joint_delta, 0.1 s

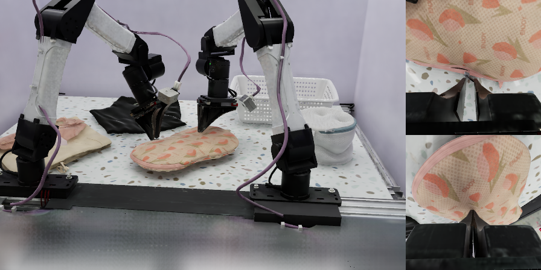R joints 31 117 89 -69 -7 98, 281 -73 65, -18 4 -98, -91 -38 15, 0. L joints -31 112 76 -51 32 88, 278 65 45, -25 -48 -84, -88 48 -2, 14. Camera -948 -181 547, 92 8 -37, 9 -100 1

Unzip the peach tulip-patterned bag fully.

R501512494506532501500 L523406368563498412498
